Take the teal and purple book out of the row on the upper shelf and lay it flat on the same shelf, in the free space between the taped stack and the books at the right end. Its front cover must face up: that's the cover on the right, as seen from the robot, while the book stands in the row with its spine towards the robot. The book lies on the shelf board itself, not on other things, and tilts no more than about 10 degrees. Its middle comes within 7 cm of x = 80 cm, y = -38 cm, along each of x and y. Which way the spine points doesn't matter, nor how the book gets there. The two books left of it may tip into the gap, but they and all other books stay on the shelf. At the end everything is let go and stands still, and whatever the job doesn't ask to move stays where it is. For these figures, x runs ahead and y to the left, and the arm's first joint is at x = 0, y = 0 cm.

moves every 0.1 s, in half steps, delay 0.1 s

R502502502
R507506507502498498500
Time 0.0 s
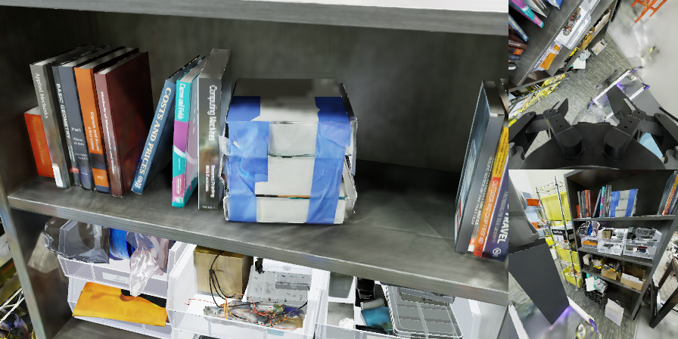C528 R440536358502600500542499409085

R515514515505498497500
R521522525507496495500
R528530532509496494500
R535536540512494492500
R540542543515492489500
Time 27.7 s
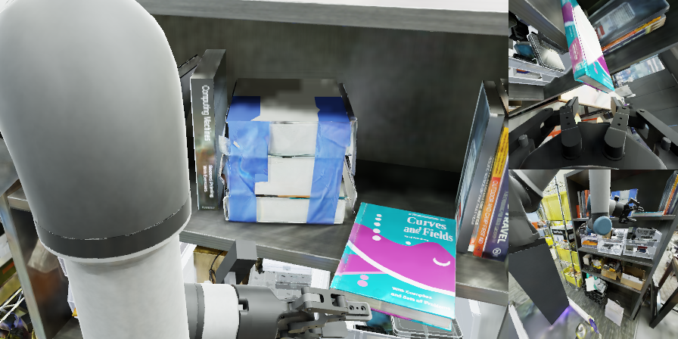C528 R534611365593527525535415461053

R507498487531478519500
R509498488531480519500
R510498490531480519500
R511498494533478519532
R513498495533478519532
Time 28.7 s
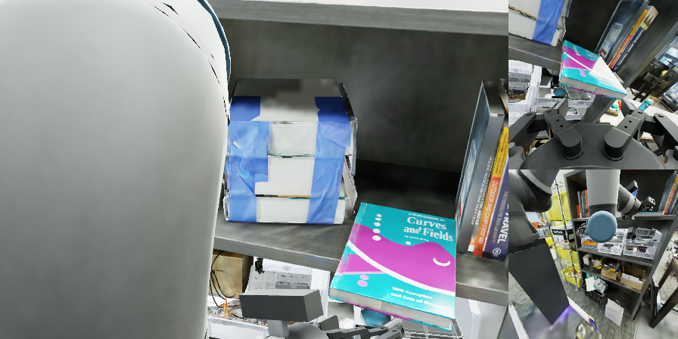C528 R538610363567527569572455447085

R514502501531478519500
R514502503531478519500
R514502503533478519500
R514502503532478521500
R514502503530478521500
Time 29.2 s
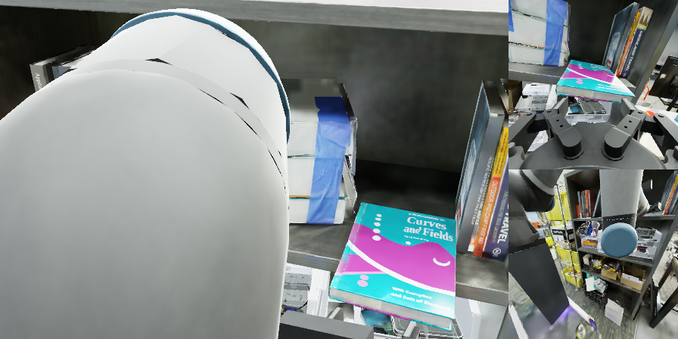C528 R541609364550516585586479453085

R514502503530478521500
R512502502531478519500
R512502513520486512500
R512504521509494506500
R512502529
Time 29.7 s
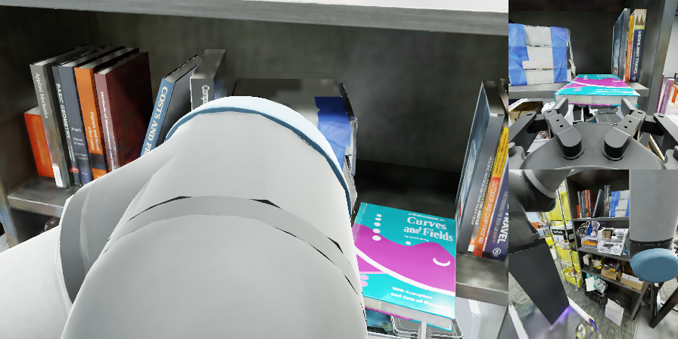C528 R544609366535503594594500465085

R514502530
R512502529
R512502529
R511504525
R511504527
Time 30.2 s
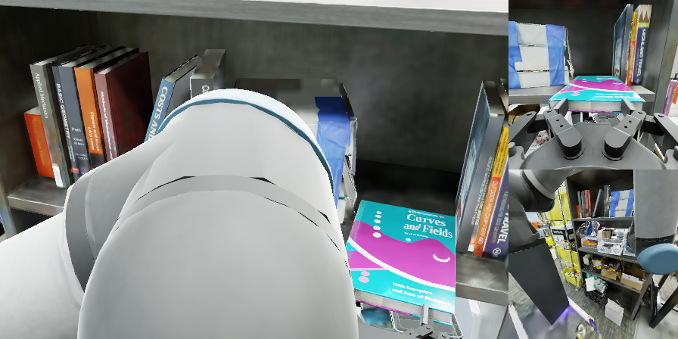C528 R547608373535503594594500465085

R510504529
R512504533
R512504531
R512504531
R512504531
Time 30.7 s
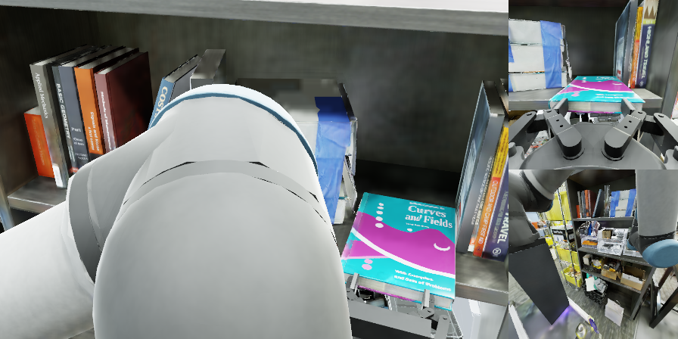C528 R549608379535503594594500465085

R511504527
R511504527
R510504529
R512504533
R512504531
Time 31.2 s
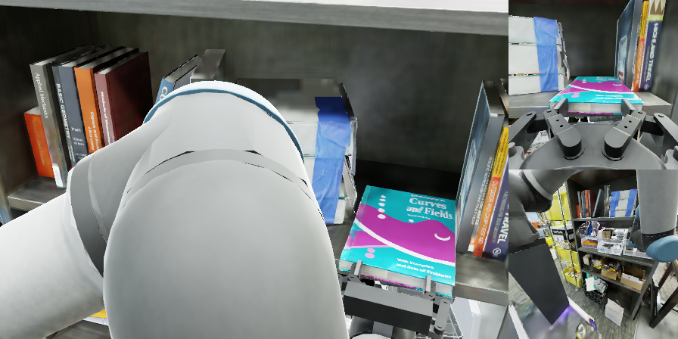C528 R552608386535503594594500465085

R512506531
R512506531
R511506527
R511504527
R510504529
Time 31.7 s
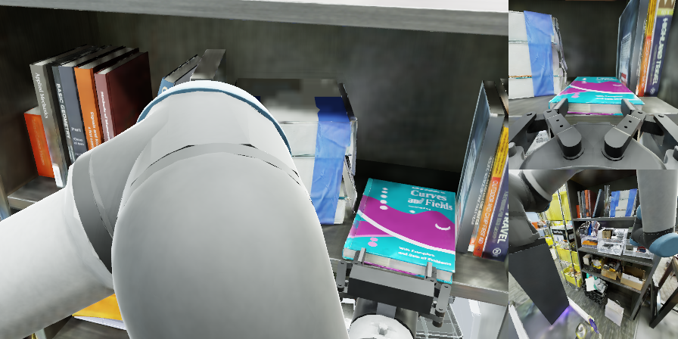C528 R554607392535503594594500465085

R512504533
R512506531
R512506531
R512506531
R510504529
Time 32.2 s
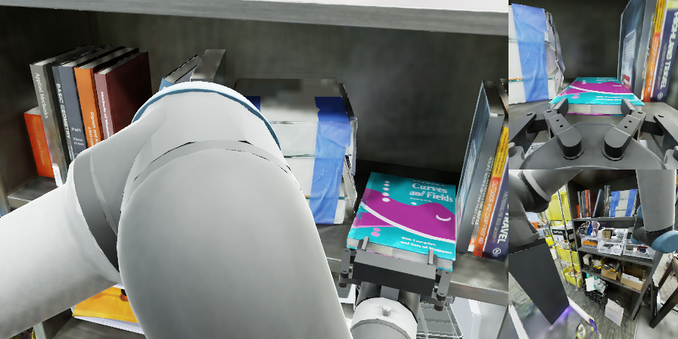C528 R557607399535503594594500465085

R499486496495500503500
R487466465491500504500
R475436434482500507500
R471420423476500509500
R481442445480500506500
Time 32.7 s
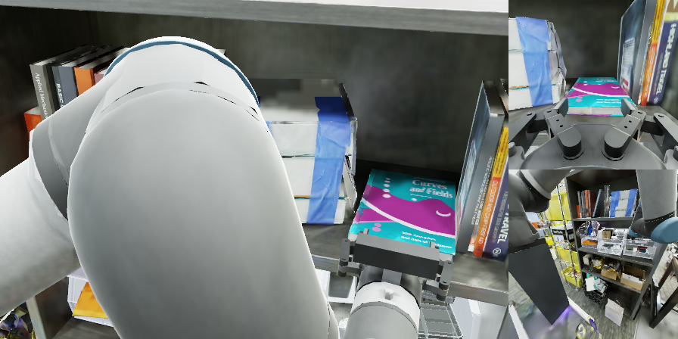C528 R554600394535511593594500465085

R493474474491500502500
hold
hold
hold
hold
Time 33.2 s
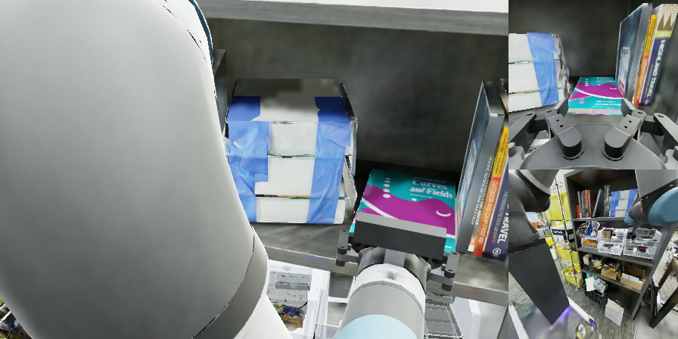C528 R553595389534517592594500465085

hold
hold
hold
hold
hold
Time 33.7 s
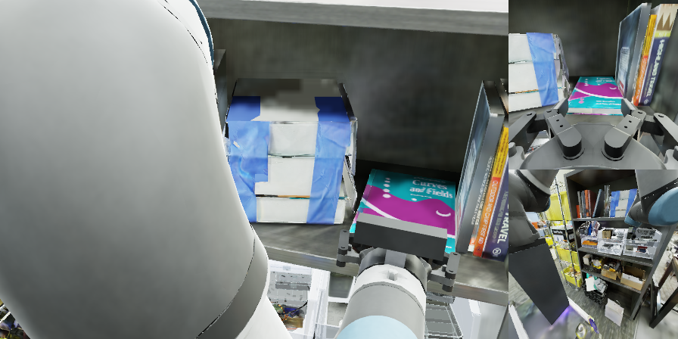C528 R553595389534517592594500465085

hold
hold
hold
hold
hold
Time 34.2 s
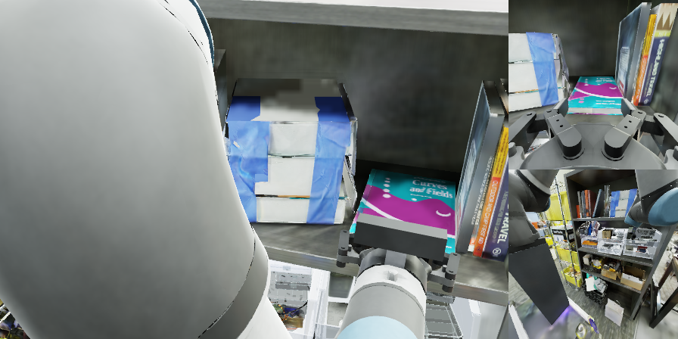C528 R553595389534517592594500465085

done
